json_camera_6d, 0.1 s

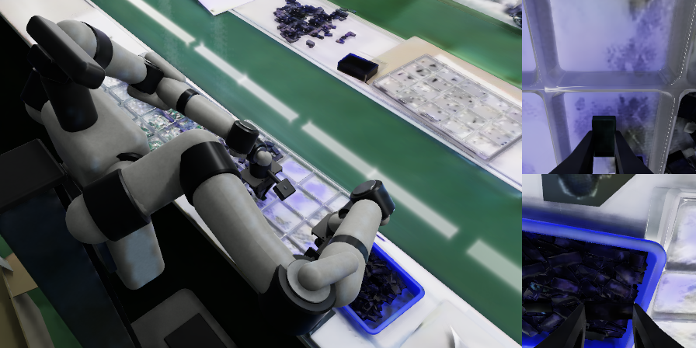R 164 187 1024, 1 67 74, -73 -51 46, 31. L -2 52 1244, 0 68 73, -74 49 -46, 14. Camera 981, 0 -68 -74
{"right": {"position": [0.164, 0.187, 1.024], "rotation": [-0.686, 0.545, -0.482, -0.727, -0.506, 0.463], "gripper": 0.031}, "left": {"position": [-0.002, 0.052, 1.244], "rotation": [0.672, 0.544, -0.502, -0.740, 0.489, -0.461], "gripper": 0.014}}

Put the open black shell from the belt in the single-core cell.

{"right": {"position": [0.162, 0.188, 1.026], "rotation": [-0.684, 0.546, -0.483, -0.729, -0.505, 0.462], "gripper": 0.023}, "left": {"position": [-0.001, 0.054, 1.247], "rotation": [0.672, 0.544, -0.502, -0.740, 0.494, -0.455], "gripper": 0.000}}
